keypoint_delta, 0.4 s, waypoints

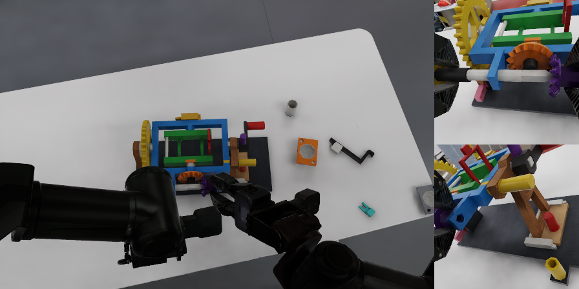R -13 946 270, -59 64 50, 2 63 -78, 22. L -160 945 263, -23 76 61, 4 63 -78, 19. Camera 1099, 0 93 37, 100 0 0

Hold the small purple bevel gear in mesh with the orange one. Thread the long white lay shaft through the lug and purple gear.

R500500500500508490500492510 L505500501499490511500509489
